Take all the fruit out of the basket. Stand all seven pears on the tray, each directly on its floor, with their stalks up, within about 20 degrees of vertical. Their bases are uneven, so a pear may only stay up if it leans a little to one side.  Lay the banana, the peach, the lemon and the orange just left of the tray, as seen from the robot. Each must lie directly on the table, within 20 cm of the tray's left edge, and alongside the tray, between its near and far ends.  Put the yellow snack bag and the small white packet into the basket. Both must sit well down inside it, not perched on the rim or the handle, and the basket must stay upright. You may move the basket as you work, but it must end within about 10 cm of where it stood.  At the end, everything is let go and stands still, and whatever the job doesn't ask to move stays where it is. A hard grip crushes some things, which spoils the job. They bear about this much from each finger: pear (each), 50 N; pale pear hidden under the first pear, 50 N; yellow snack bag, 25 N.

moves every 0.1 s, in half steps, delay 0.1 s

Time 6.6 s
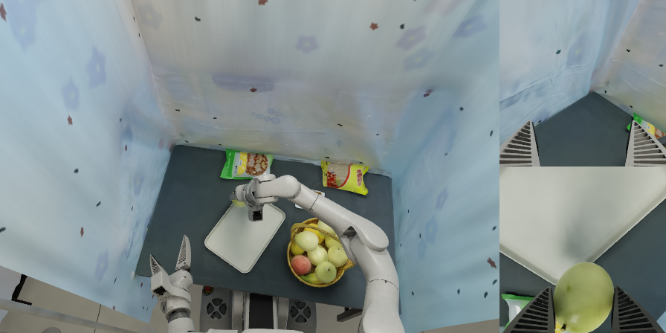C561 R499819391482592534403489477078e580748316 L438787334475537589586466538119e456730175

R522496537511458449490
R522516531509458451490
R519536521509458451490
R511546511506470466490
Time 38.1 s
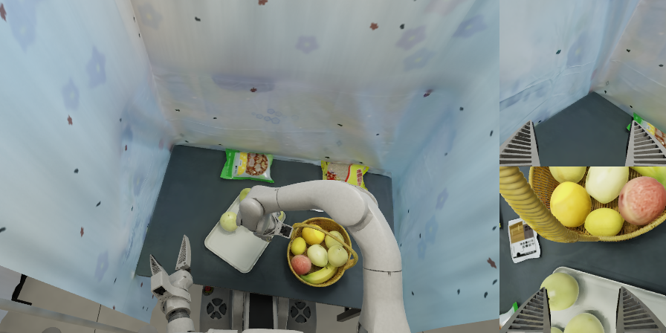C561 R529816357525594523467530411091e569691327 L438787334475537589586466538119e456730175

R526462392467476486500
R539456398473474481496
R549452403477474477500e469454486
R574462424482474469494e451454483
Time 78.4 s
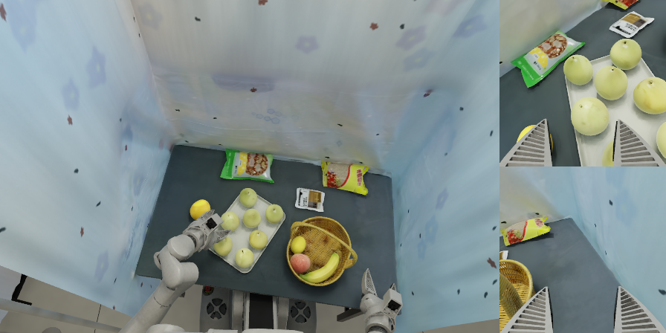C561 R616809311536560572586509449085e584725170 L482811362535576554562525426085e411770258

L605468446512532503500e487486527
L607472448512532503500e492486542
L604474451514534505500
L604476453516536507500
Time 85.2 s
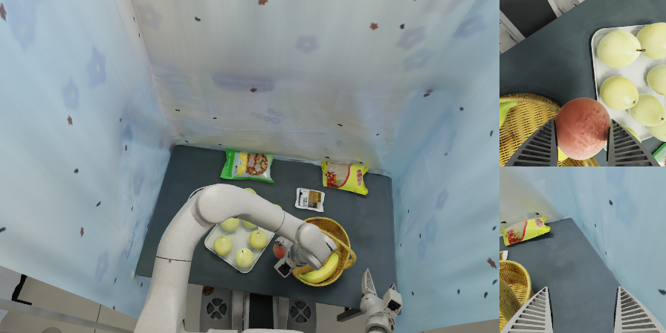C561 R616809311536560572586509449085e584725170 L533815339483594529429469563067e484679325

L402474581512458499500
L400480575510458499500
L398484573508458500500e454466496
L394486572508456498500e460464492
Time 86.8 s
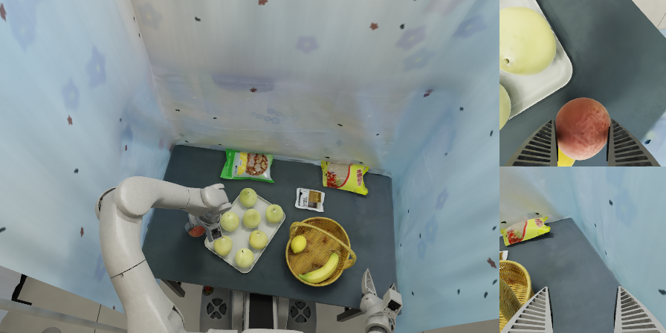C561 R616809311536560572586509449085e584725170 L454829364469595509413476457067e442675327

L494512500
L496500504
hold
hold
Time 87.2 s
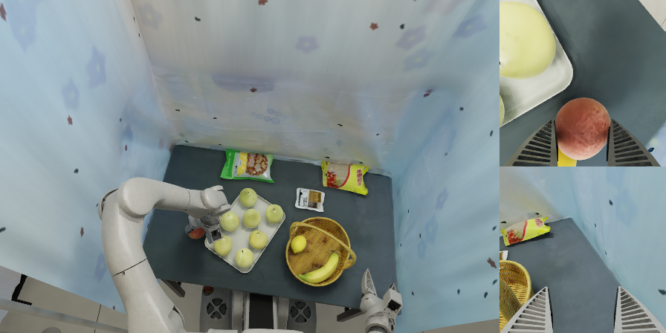C561 R616809311536560572586509449085e584725170 L453832363469595509413476456067e443678329

hold
L504510506
L513520509
L512520505
L508518502
L504514502
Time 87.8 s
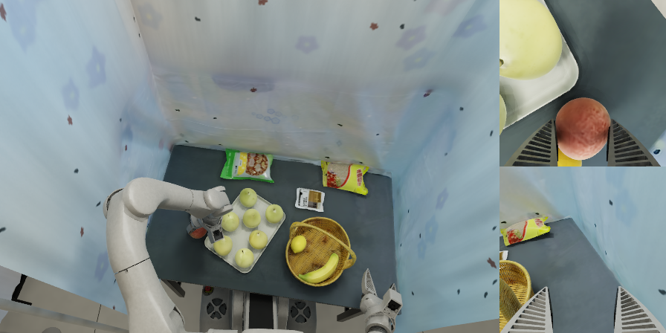C561 R616809311536560572586509449085e584725170 L454835364469595509413475456067e445681330

L504510500
L504506500500500500514
L502502502500500500514
L502500502500500500509
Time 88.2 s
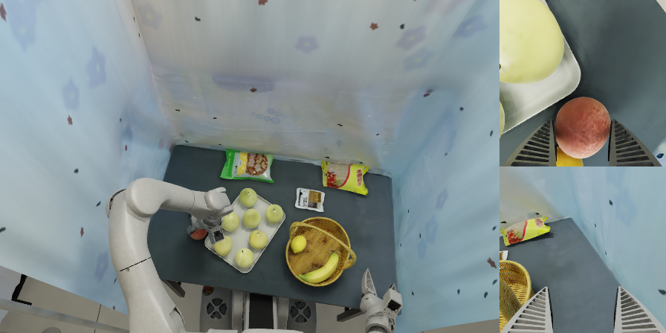C561 R616809311536560572586509449085e584725170 L454837364469595509414475456075e445682331

hold
hold
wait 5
L504480506
L509460512
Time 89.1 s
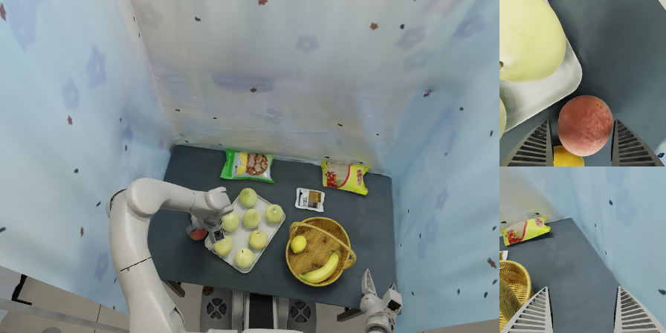C561 R616809311536560572586509449085e584725170 L455836365469595509414475456080e445681330

L519436517502502498500
L527424515
L550410503504502498500
L570402494506504500500
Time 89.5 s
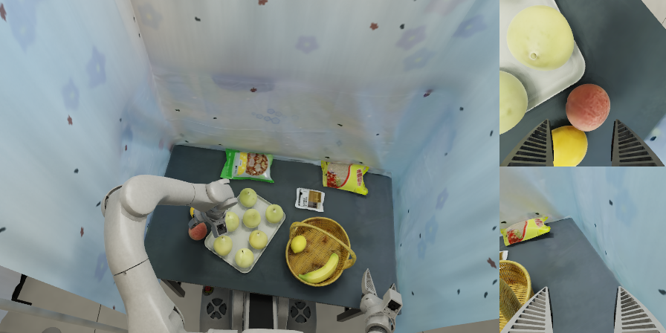C561 R616809311536560572586509449085e584725170 L460824366469595509413476457080e445674327

L583408484508504500500
L591418475508504498500
L594432461508504494500
L594442451510502491500
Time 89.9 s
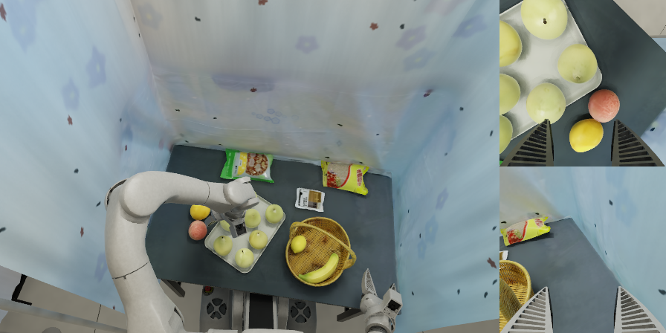C561 R616809311536560572586509449085e584725170 L478807362472595514411480459080e449663323

L591464435509496482500
L588484423509492472500
L580510418508484464500
L576532416506480458500
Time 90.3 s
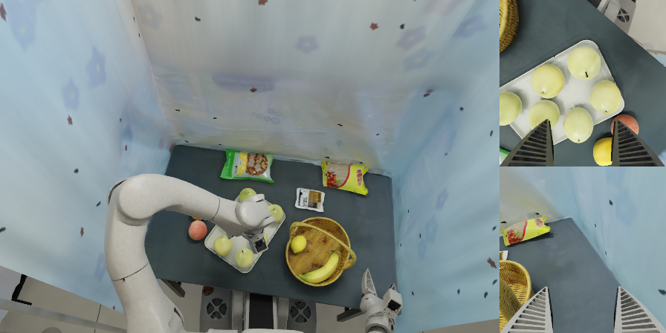C561 R616809311536560572586509449085e584725170 L499801348488597520411498455080e450660320

L585544432506476466500
L598546451507472476500
L607550470507472486500
L607552480506472492500
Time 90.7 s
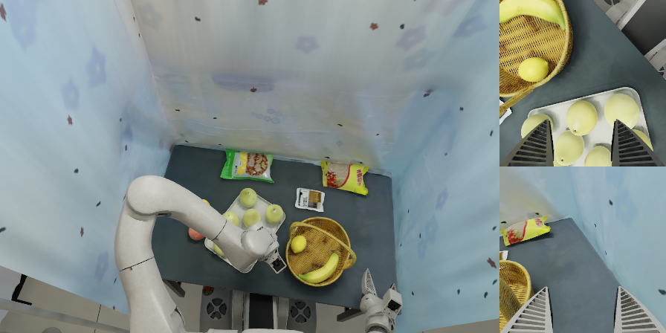C561 R616809311536560572586509449085e584725170 L520807338507596526422522441080e453673327

L608550488506474496500
L608546496506476498500
L623538518510476497500e656514456
L621540520510476497500e643530446
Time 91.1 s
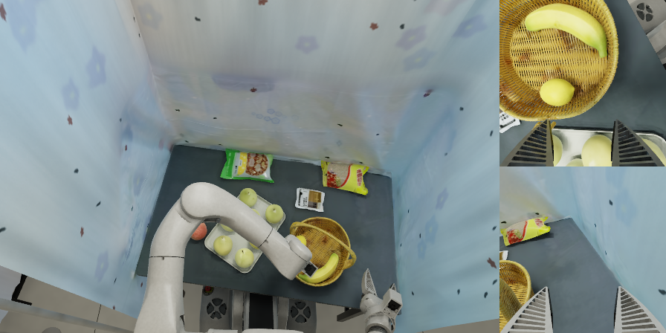C561 R616809311536560572586509449085e584725170 L541816337504595531437527427080e478686329

L587544518508482498500
L553548515504490498500
L520532507e533512480
L508510500e517494487
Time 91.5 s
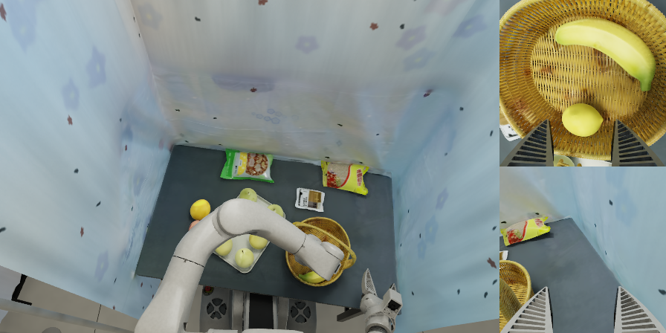C561 R616809311536560572586509449085e584725170 L556824341502594535446531422080e496692322

L504496504
L500498506
L498500504
hold
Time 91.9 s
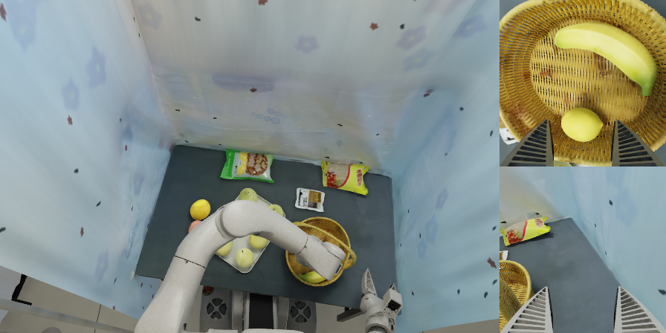C561 R616809311536560572586509449085e584725170 L557825341502594535446531422080e498692321

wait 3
L495518512498498500500
L489536525496496500500
L491538526
L495536520496498498500e504506498
L495536516e506506498
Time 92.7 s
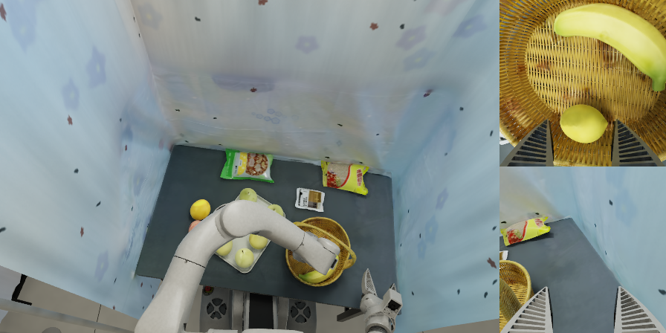C561 R616809311536560572586509449085e584725170 L555831346501594534447529420080e498693321

L497530518
L497528512
L498526508
L500514502498500500495
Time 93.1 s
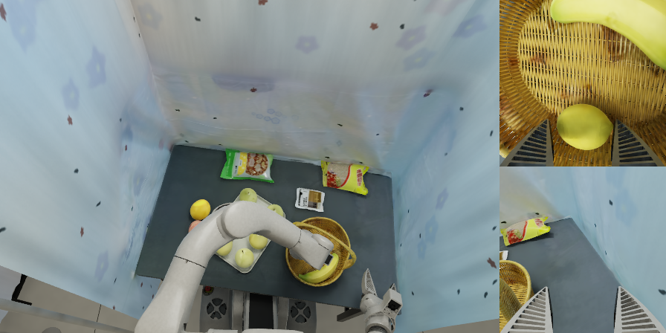C561 R616809311536560572586509449085e584725170 L553837349502594533448529420080e498695321

L502504498498500500495
L502502500500502500490
L502500500500502500490
L502500500500500500490
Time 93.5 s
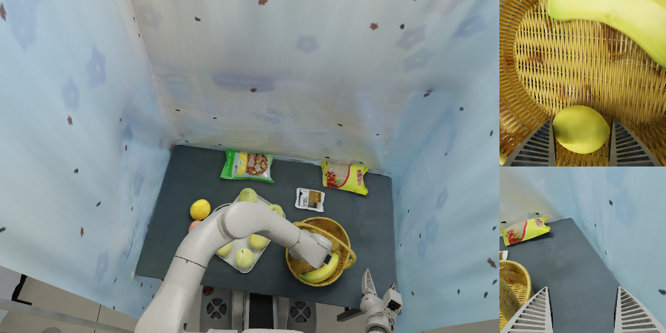C561 R616809311536560572586509449085e584725170 L553839349502595532448528420072e498696321

L502500500500500500490
L500500500500500500490
L500500500500500500495
L500500500500500500495
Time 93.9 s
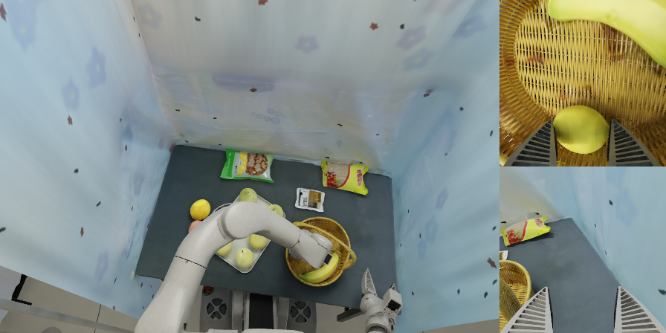C561 R616809311536560572586509449085e584725170 L553839349502595532448529420070e498696321

L502492496500500500495
L502484492500500500505
L499466488
L499452484500502502500
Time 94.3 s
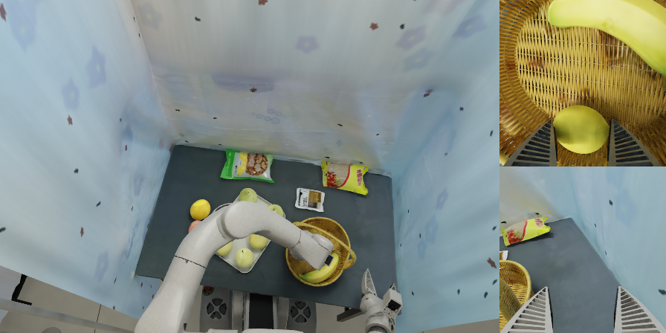C561 R616809311536560572586509449085e584725170 L554837347502595532448528420070e498694321

L500436464498510504500
L497426444496516506500
L477428435492520508500
L455434434491520511500
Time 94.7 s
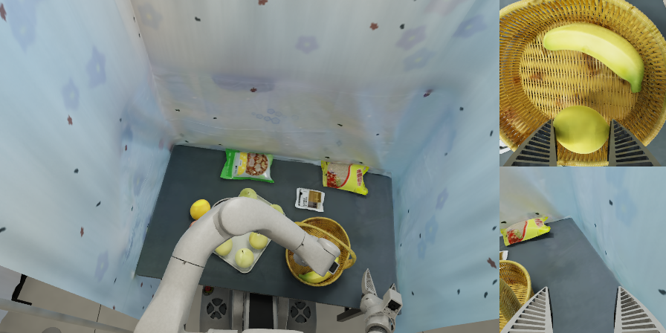C561 R616809311536560572586509449085e584725170 L554824337502596529440524424070e496685320

L421450474494506506500
L393468514496490502500
L378480542498480502500
L377486552500478502500e417460514
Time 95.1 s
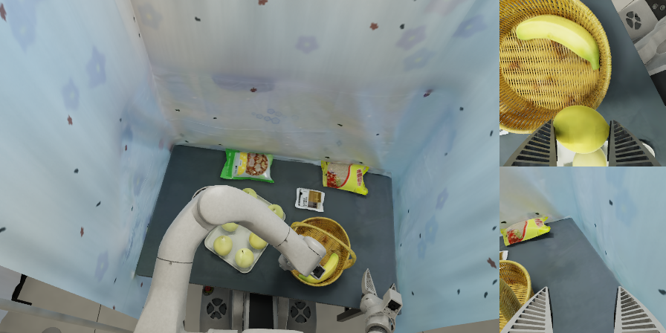C561 R616809311536560572586509449085e584725170 L538816332499597523438518424070e485674322

L379490554500478502500e420458506
L391486558502478498500
L391490558502476498500
L391494558502476500500
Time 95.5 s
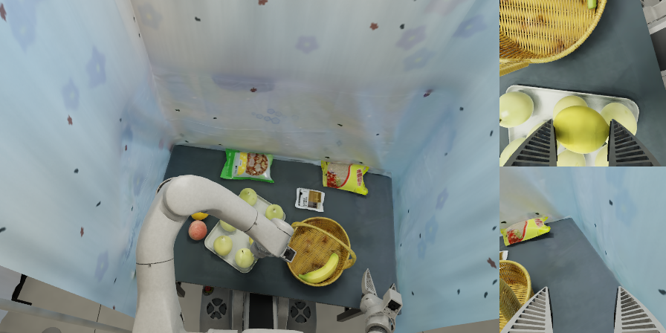C561 R616809311536560572586509449085e584725170 L513815343494597523450517415070e468668325

L391496556502478502500
L391496554502480502500
L391498554504480502500
L393500554504482504500
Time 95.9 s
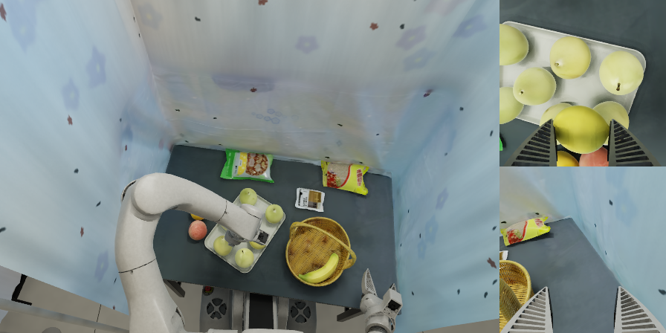C561 R616809311536560572586509449085e584725170 L489815354488597523463517409070e453666325

L393502554504484508500
L393504556505486510500
L391510556507490514500
L393514554509494516500
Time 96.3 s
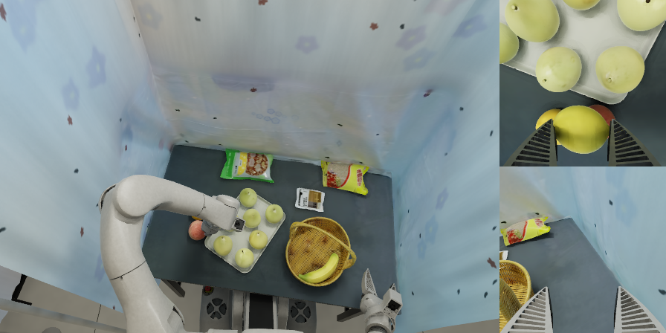C561 R616809311536560572586509449085e584725170 L466817365478595524471518406070e445666324

L395522552509498520500
L394530550509498522500
L404548543507500522500
L410562539507500520500
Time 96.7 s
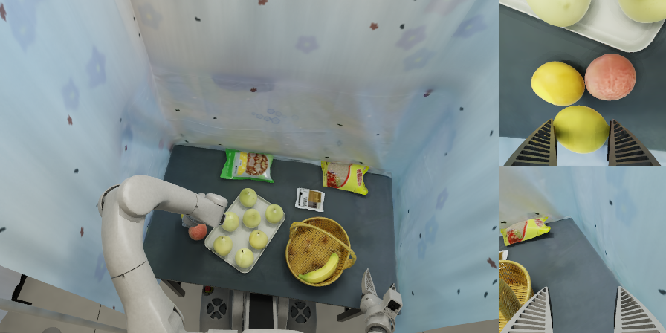C561 R616809311536560572586509449085e584725170 L444822375465589530470520407070e446672327

L443566523505500514500
L470562508502500508500
L490536501
L496512500
